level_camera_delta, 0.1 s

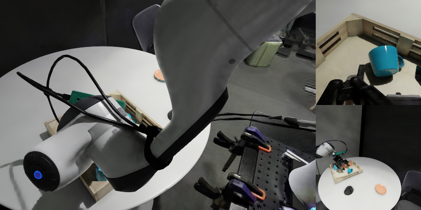R -83 480 419, 20 55 81, 97 0 -24, 75. Camera 542, 7 68 73, 100 -10 0

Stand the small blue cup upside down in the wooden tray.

R503503503500497500501
